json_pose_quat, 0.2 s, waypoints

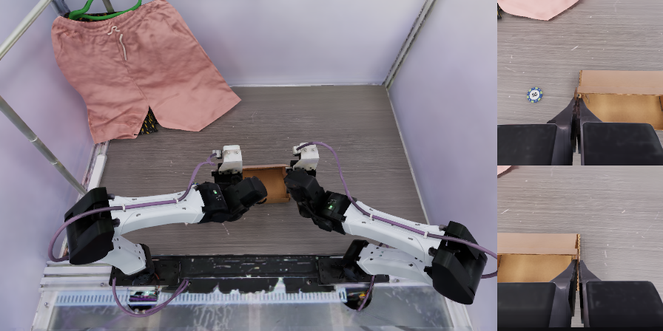R 260 -139 152, 92 7 -38, 7 -100 -2, 0. L 250 57 158, 91 10 -39, 8 -100 -5, 0. Camera -170 -9 944, 50 0 -87, -1 -100 -1
{"right": {"position": [0.260, -0.139, 0.152], "rotation": [0.028, -0.831, -0.024, -0.555], "gripper": 0.000}, "left": {"position": [0.250, 0.057, 0.158], "rotation": [0.045, -0.835, -0.020, -0.549], "gripper": 0.000}}

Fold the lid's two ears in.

{"right": {"position": [0.255, -0.144, 0.149], "rotation": [0.019, -0.804, -0.018, -0.594]}, "left": {"position": [0.245, 0.054, 0.150], "rotation": [0.035, -0.804, -0.045, -0.592]}}
